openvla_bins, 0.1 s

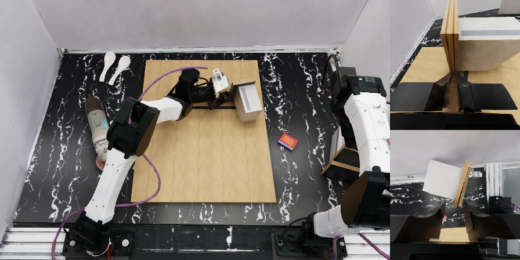R 451 24 858, 71 40 58, -8 86 -50, 45. L 124 -120 1133, 95 -12 30, 22 93 -31, 13. Camera 953, 0 -51 -86

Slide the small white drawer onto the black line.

128 128 128 128 128 128 126 130 127 129 128 128 128 22
